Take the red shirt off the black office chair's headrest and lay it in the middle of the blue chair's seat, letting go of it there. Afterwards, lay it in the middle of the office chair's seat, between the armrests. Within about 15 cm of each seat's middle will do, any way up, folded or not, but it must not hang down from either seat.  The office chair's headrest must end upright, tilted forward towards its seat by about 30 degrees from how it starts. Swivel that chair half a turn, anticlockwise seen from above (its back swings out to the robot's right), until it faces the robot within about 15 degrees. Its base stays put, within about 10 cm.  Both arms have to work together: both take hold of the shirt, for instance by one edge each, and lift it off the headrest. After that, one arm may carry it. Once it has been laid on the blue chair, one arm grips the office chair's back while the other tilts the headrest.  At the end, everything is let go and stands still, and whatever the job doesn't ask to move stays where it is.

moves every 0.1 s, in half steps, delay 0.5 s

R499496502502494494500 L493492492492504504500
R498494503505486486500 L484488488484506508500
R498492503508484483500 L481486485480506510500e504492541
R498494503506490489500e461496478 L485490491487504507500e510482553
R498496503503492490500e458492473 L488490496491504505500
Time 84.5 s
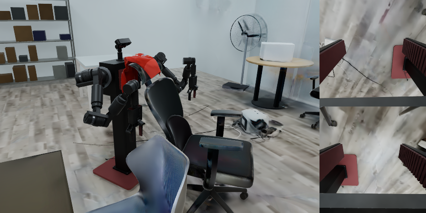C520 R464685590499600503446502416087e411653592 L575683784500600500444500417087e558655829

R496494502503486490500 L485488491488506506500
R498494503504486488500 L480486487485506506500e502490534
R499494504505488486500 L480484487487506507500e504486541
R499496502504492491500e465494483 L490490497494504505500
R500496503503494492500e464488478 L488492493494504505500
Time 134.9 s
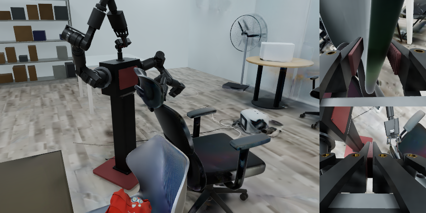C520 R448544646520586546591500459000e394534591 L496651648485540410411535530035e548653790

L496500469499492502490e477500475
L495500471499492502490
L495500471500492500490
L495498471500494500490
L495500476502496501490e501480476
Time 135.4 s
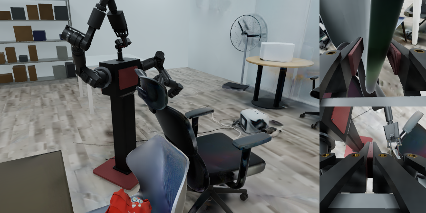C520 R448544646520586546591500459000e394534591 L495651641491541409410535525035e542653783

L498498476500494503490e504476475
L499500472499492502490
L500500470499492502490
L500500470500492500490
L500498470500492500490e499470469
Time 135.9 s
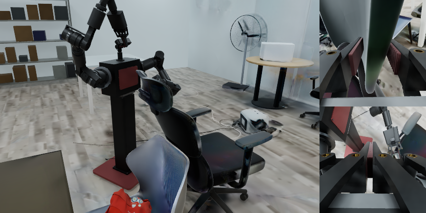C520 R448544646520586546591500459000e394534591 L495651634497541409408535518035e537652776

L499498469499492502490e503464470
L500500470500494500490
L500498477500494500490
L501498476500494500490
L501498473499494502490e499468474
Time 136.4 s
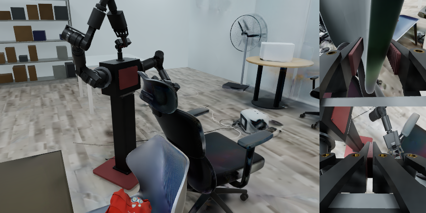C520 R448544646520586546591500459000e394534591 L495651627503540409407535512035e534648770

L503500470500492503490e502460471
L503498470500492500490
L503498470500492500490
L503498470499492502490e491466473
L503500470499492502490e493460472
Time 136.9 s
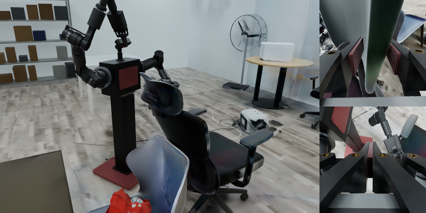C520 R448544646520586546591500459000e394534591 L495651620509540409406535506035e532642763

L503498477
L501498488500498500536
L498498496500500500536
L500500497500500500530
L500500500500500500511
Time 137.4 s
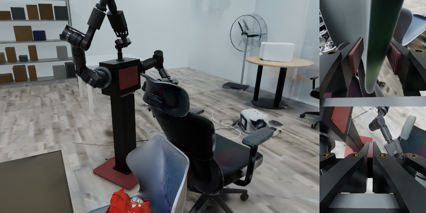C520 R448544646520586546591500459000e394534591 L496651613516540410406534499035e530635757

hold
hold
hold
hold
L498494509
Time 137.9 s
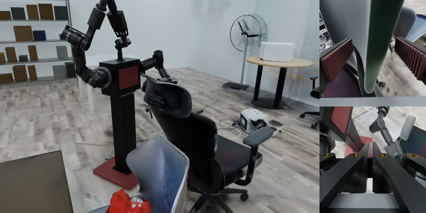C520 R448544646520586546591500459000e394534591 L497652611518541410406534497069e530632755

L497490520
L495488526e528480503
L497490528e529474502
L498486526
L497486523
L497490523
L498492519e516484502
L498492516e517480501
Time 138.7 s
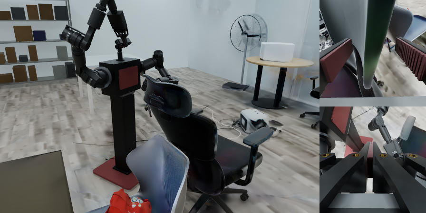C520 R448544646520586546591500459000e394534591 L495650615517541410406533497070e532631755

L498490516
L498492516
L498494516
L497494513
L499494512e513484500
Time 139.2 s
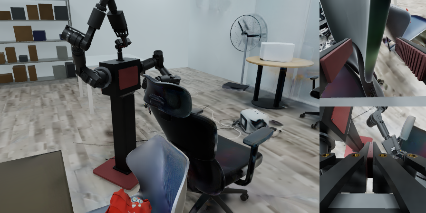C520 R448544646520586546591500459000e394534591 L494647620517541410406533497070e536628756

L499496512e513480500
L500494510
L498494509
L500496507
L500498507
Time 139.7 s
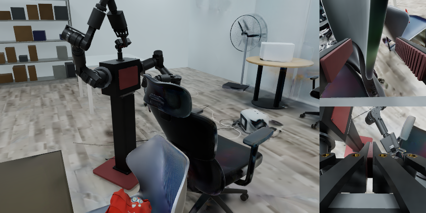C520 R448544646520586546591500459000e394534591 L493645624517540410406534497070e538627757

L500498507
L498498506e508488499
L499498504e508486499
L502496504
L501496506
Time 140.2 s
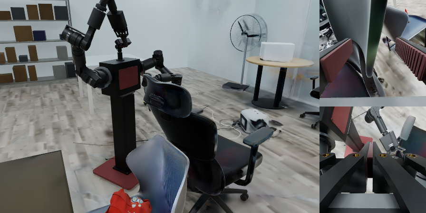C520 R448544646520586546591500459000e394534591 L493644626517540410406534497070e540624757

L499498504
L499498504
L499498504
L499498504
L499498504
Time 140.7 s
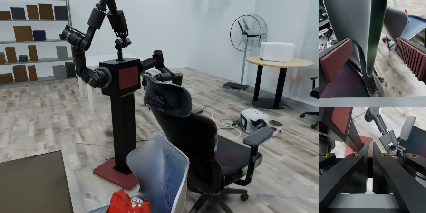C520 R448544646520586546591500459000e394534591 L493644628517540410406534497070e541623757

L499498504e507488500
L499498504e508486499
L501498506
hold
hold
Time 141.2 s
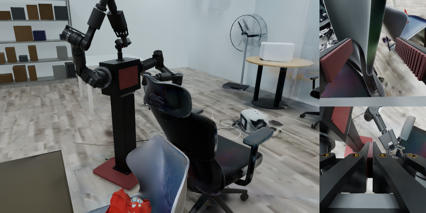C520 R448544646520586546591500459000e394534591 L493643629517540410406534497070e541623757

hold
hold
L530502503502496501500e513506513
L613510521505486504500e543526543
L718522554509472504500e576548588
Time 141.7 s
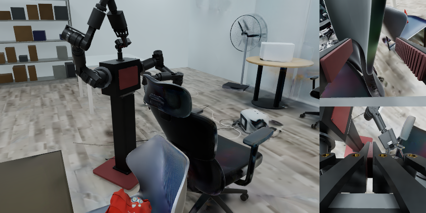C520 R448544646520586546591500459000e394534591 L492643630517540410406534497070e543622758

L810536599512460504500e596564634
L705526574508472503500e561540592
L727532611510468500500e558536612
L800534680518460493500e567542665
L725526640512468497500e546526621
L693516653512472494500e533514621
L719506701518470486500e531508650
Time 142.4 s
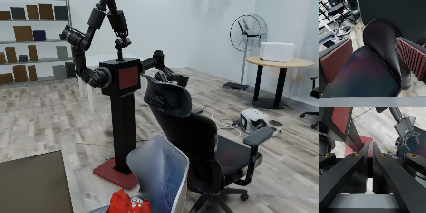C520 R448544646520586546591500459000e394534591 L536647642533546418407533481070e556630776

L656504648512474491500e521502604
L602496614509482492500e510496579
L577492594509488492500e507494563
L551496559504492495500e505496539
L512500514
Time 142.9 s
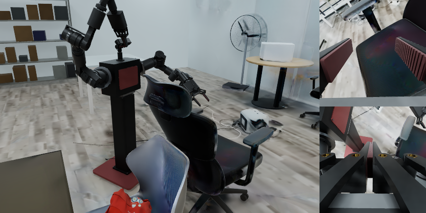C520 R448544646520586546591500459000e394534591 L593652679555553435417542463070e568636805

hold
hold
hold
hold
R514504505498500503500e514496508
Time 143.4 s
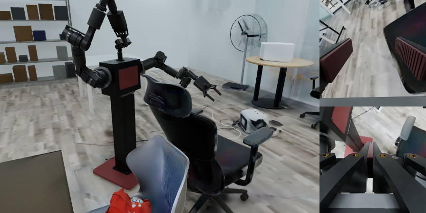C520 R448544646520586546591500459000e395534592 L616651704567553447425550455070e571636824

R550518521497502510500e545490524
R597540541498504519500e585492540
R638574560498506529500e625502558
R661616576498506536500e655524574
R663658590498506542500e672554584
R649696599499506544500e673586590
R619722604502504547500e658612593
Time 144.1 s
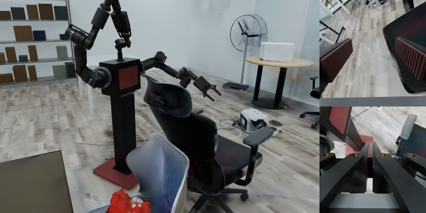C520 R454546649516588545591504459000e402534595 L616652704566553447425550456070e571636824

R583726602503502545500e632626591
R548708592501502541500e602624584
R518666575503500532500e568602565
R503604548503500520500e536566538
R500542520501500508500e513528515
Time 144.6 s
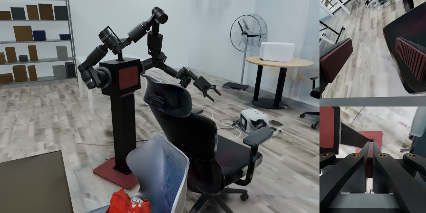C520 R493583669489589543582533453000e438545614 L616652704566553447425550456070e571636824

R499508504
hold
hold
hold
L550448511495492494500e511482499
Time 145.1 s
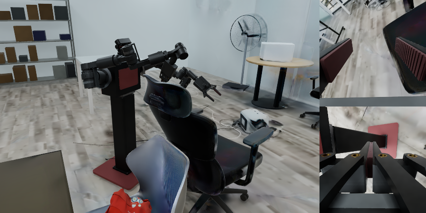C520 R502623687466583545570554453000e459568629 L616652704566553447425550456070e571636824

L639350539484478485500e527448508
L658320553479476481500e529440515
L586394533489488489500e516466512
L520474510
hold
hold
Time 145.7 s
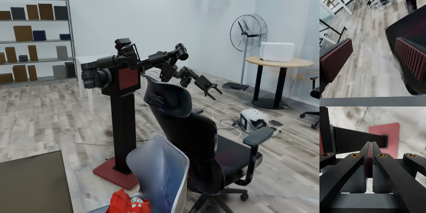C520 R502623688466582545569555453000e459569630 L623645705570550448428550452070e572634824

hold
R506506502498502499500e502502501
R524522508495508496500e504506505
R546544515492514494500e506514512
R567564521487520490500e511522519
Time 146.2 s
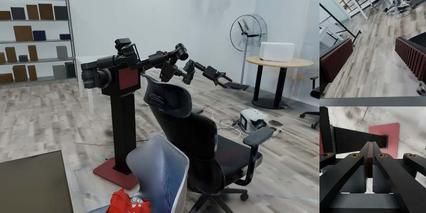C520 R502623688466582545569555453000e459569630 L639626711577541451436551442070e575627826

R586580526485524486500e511528521
R604592529485526481500e513534525
R616598529484530478500e515538527
R628600527485532473500e514542531
R638594527486532469500e513546533
R639584529487530467500e512548537
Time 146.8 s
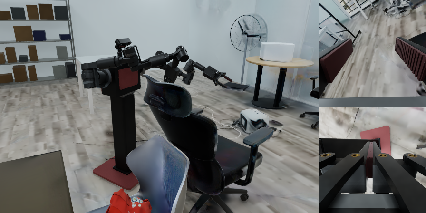C520 R514633690477587543566546441000e461572632 L639626711577541451436551442070e575627826

R638572533490530464500e510550540
R636558536495528461500e507550533
R629540539498522460500e504548534
R618524540499518462500e502546540
R605510548502516461500e501544538
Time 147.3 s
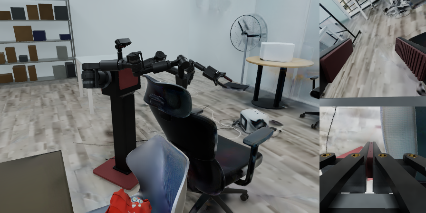C520 R547657697510594532553522418000e464582640 L639626711577541451436551442070e575627826

R589498551505512464500e498540532
R575488550504508468500e497536533
R560484546506506472500e496530532
R544484544507504478500e497524523
R528488532505502484500e497518518
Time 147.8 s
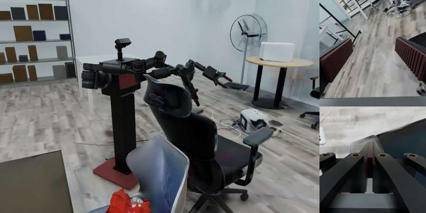C520 R581667706549584522536504407000e465594649 L639626711577541451436551442070e575627826

R515492519502500491500e499510512
R507498508e500504507
hold
hold
hold
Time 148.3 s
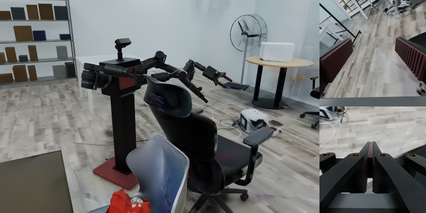C520 R598664717570568522530500405000e465602656 L639626711577541451436551442070e575627826

hold
R500512500
R500524500
R500530500
R500530500
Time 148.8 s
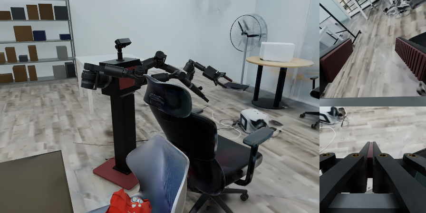C520 R600663719572566522530500405000e465603657 L639626711577541451436551442070e575627826

R500530500
R499530502
R497528500
R499528502
R500530500
R500532500
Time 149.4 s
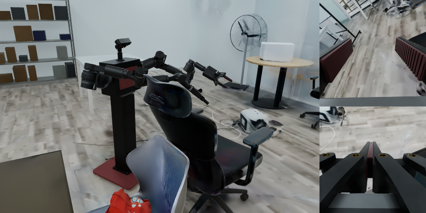C520 R600669719572566522530500405000e464606658 L639626711577541451436551442070e575627826

R500530500
R500530500
R498530499
R499528502
R488518499
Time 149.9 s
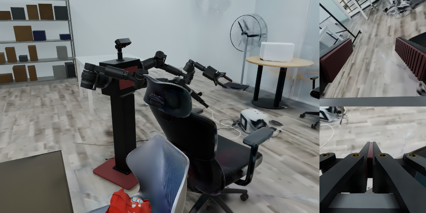C520 R600676719572566522530500405000e464609660 L639626711577541451436551442070e575627826

R475510496500502503500e500520460
R470508492496498505500
R472506494496498505500
R482502497
R481502495
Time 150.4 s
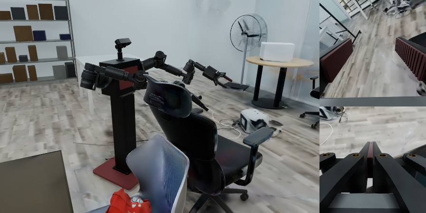C520 R599683719572566523530501405000e463611661 L639626711577541451436551442070e575627826

R475504493498498503500
R470506492496498505500
R470508492498500506500
R481506495
R480504493499500504500
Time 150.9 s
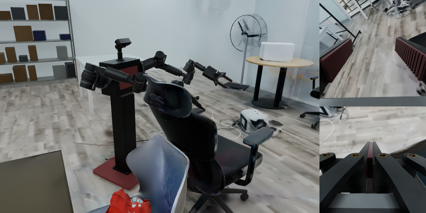C520 R593684719570568523530501404000e463614654 L639626711577541451436551442070e575627826

R475504491
R471504488496500505500
R471504488495500506500
R472502491498500506500
R470502490498500506500
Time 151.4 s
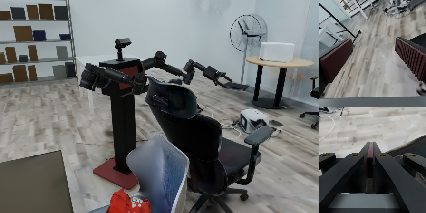C520 R587684719568570522531501405000e463615647 L639626711577541451436551442070e575627826

R470502490
R475500491499498504500
R476502489498498506500
R474500488
R471500488496502505500
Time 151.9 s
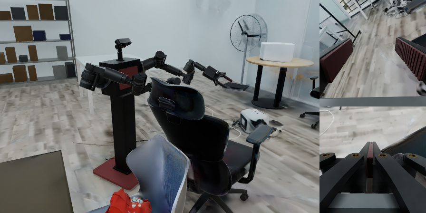C520 R580684717564574521531501405000e462615642 L639626711577541451436551442070e575627826

R471502488498500506500
R473500489498500506500
R474500488
R473500487498500503500
R476500489498500506500
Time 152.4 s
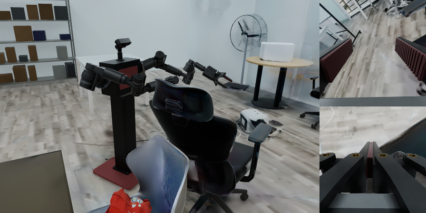C520 R573684714561577520531501405000e462615637 L639626711577541451436551442070e575627826

R477502487
R475500486499500504500
R475500483498500506500
R475500483498502506500
R474500485
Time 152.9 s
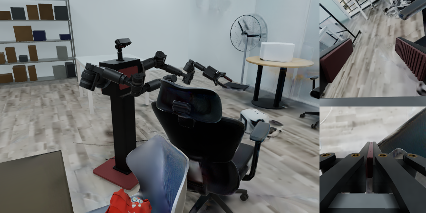C520 R566684712558579519530500405000e461614633 L639626711577541451436551442070e575627826

R475500483498500503500
R475502483498500506500
R477502485498500506500
R475500483498502506500
R476500482
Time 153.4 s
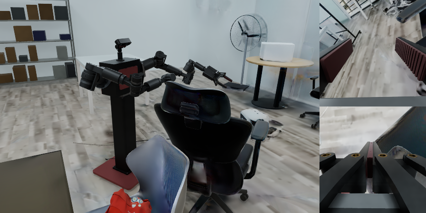C520 R560684708554582518530501404000e461613629 L639626711577541451436551442070e575627826

R476500482496500505500
R476500482498500506500
R475500481498502506500
R476500482
R476500482499502504500
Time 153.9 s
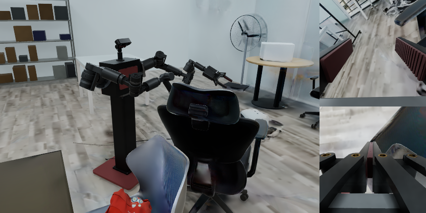C520 R554685704551585516529501404000e460612625 L639626711577541451436551442070e575627826

R479500484
R481500483498502503500
R480500480
R479502479
R477500477500502500500
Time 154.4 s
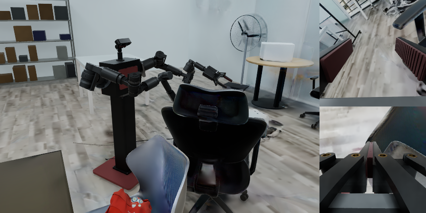C520 R547684700548587514528500404000e459610621 L639626711577541451436551442070e575627826

R477502477
R477502477499502502500
R477502477
R485500486500502500500
R487500485
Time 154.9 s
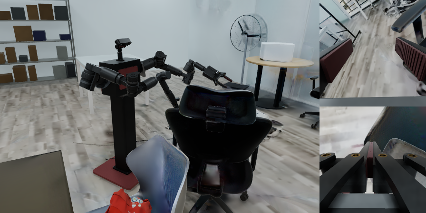C520 R542684696546588513527500404000e457610616 L639626711577541451436551442070e575627826

R485500481500502500500
R483502477500504500500
R481502473
R481502473499504502500
R481502473
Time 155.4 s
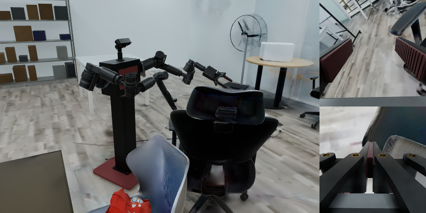C520 R537684691546588512525500403000e455609611 L639626711577541451436551442070e575627826

R481500475
R485502481500502500500
R486502479
R485500476500504500500
R485500473
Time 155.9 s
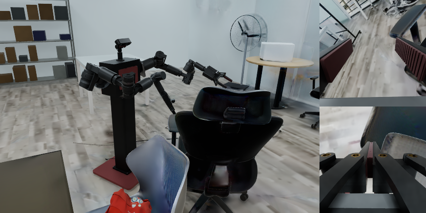C520 R533684686546588511522501403000e452609606 L639626711577541451436551442070e575627826

R484500472500504500500
R484500472500506500500
R484502472
R485502473498504499500
R490500480
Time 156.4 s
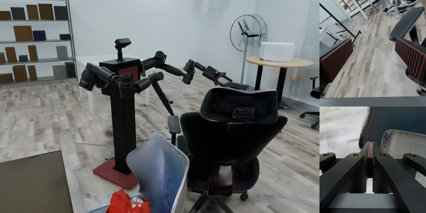C520 R529685681546588510520501402000e449608600 L639626711577541451436551442070e575627826

R490500480e491484486
R488500476499504502500e488480483
R486502469499506502500
R486500472
R486500472500504500500
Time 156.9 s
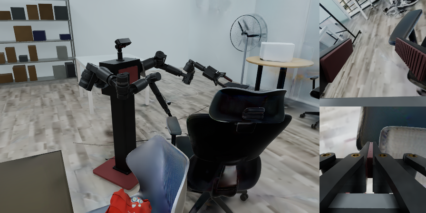C520 R525685674547588508516501401000e445607595 L639626711577541451436551442070e575627826

R486500472500506500500
R486500472500506500500
R492500481
R492500481500504500500e491480488
R491500476e488476486
